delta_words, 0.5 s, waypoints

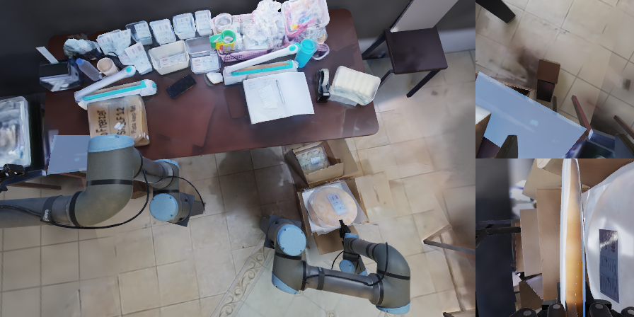R 668 1601 -102, -13 36 92, 5 93 -36, 15. L -848 920 93, 0 100 0, -81 0 -59, 88. Camera 1258, 0 98 20, 100 0 0

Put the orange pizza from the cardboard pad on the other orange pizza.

R left 1 down 24 away 2 tipaway 1 close 15 L right 0 tipaway 0 open 1
